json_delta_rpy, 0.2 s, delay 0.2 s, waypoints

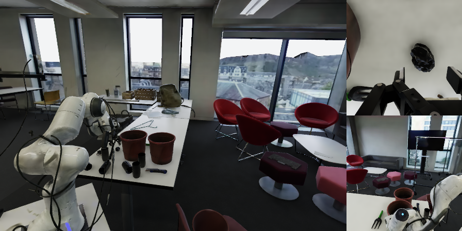R 423 656 61, 32 15 -93, -66 75 -11, 64. Camera 38 -740 735, 56 78 -28, 82 -57 3

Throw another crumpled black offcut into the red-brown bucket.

{"arm": {"position": {"x": 1.1, "y": 1.6, "z": -2.0}, "rotation": {"roll": 0.0, "pitch": -0.2, "yaw": -0.2}}}
